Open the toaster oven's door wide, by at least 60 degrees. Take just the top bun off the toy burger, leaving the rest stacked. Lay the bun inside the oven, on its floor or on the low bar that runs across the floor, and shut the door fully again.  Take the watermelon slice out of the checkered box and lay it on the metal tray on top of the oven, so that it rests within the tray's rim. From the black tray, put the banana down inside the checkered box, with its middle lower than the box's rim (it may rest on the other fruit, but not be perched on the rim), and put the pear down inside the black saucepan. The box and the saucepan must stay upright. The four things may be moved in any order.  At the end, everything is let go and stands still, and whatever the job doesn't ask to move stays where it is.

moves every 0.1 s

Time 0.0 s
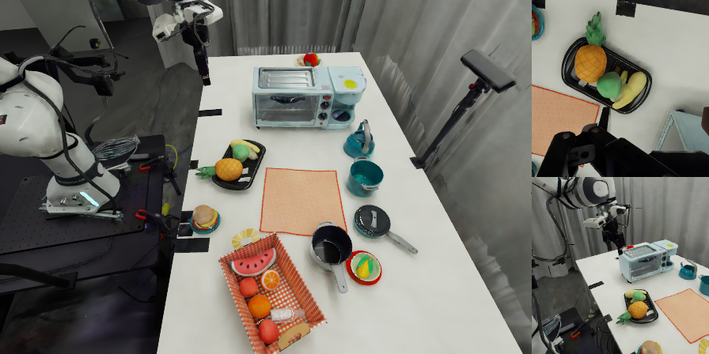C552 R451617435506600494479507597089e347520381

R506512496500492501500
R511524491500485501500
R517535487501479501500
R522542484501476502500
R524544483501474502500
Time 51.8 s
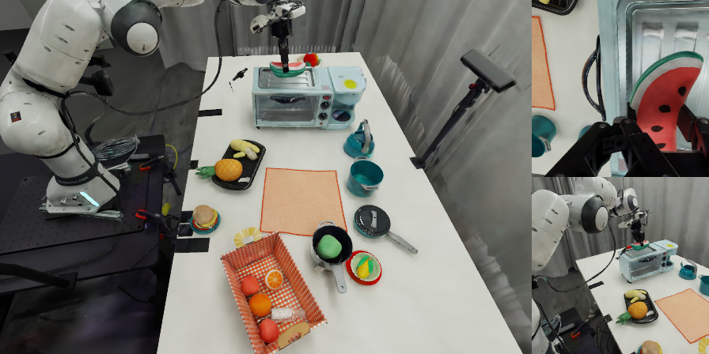C552 R517636482515597483503517598044e414564418

R501507501496502500490
R499502498496502500490
R498498499496501499490
R497497499496501499490
R496497500496501499490
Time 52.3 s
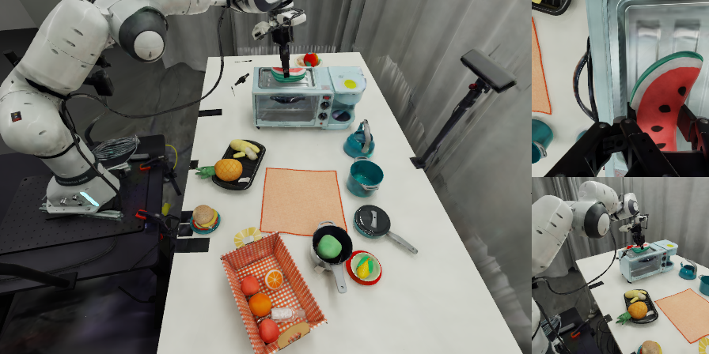C552 R518641482514597482504518598044e416568419

R496495500497501499490
R497495500497501499490
R497495500497501499490
R497495500497500499490
R497496500497500499490
R496496500497500499522
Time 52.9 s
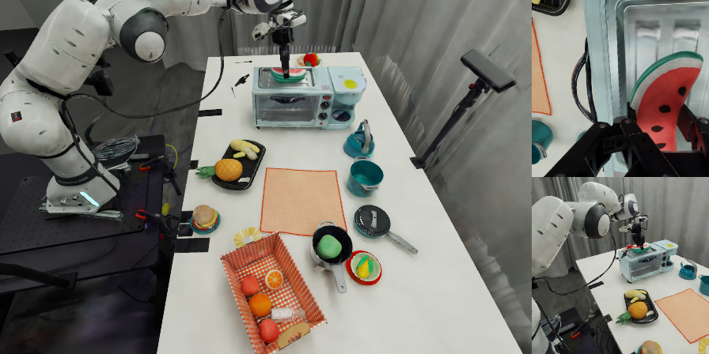C552 R518642482514597481505518598044e416569420

R496496500497500499522
R496496500497500499522
R497495500497500499515
R497493499497501499505
R498492499
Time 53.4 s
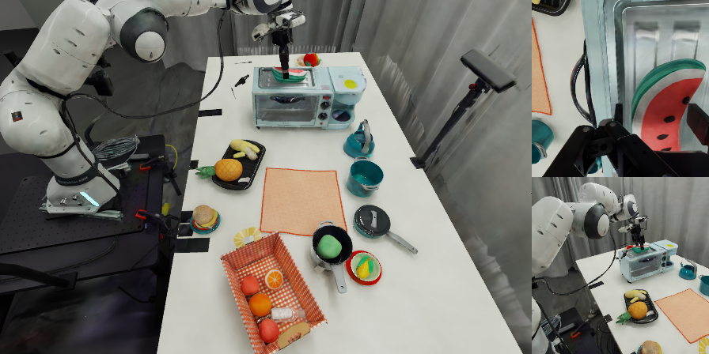C552 R518642483515597480505519598066e416569420

R497493499
R497494497
R497497496
R498498497
R499499498
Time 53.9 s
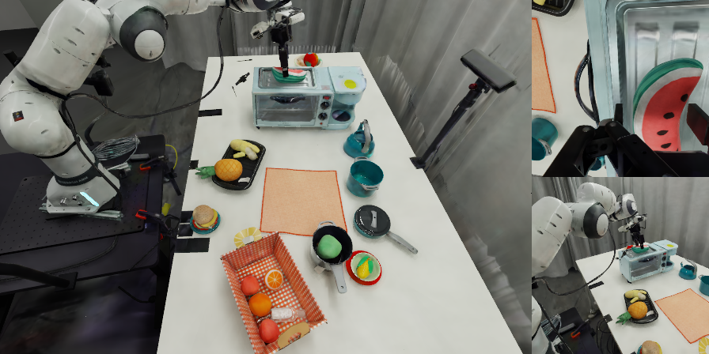C552 R518641482515597478506521598066e415569421

hold
hold
hold
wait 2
R497479502502501501500
R494458503504503502500
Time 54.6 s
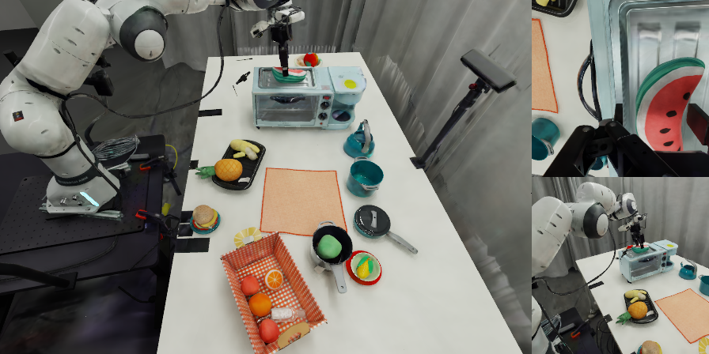C552 R518638482515596478506521597066e415568420

R484457493505505502500
R473465484507506503500
R468480479507506504500
R462493470507506505500
R458502466508505505500
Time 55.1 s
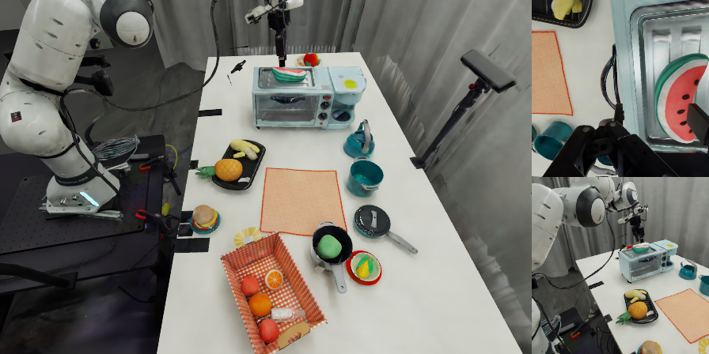C552 R513627476512598481513517598066e411557415

R454507463508506504500
R459507470507504503500
R457506469507505503505
R455505468507505502505
R453506465508506502505
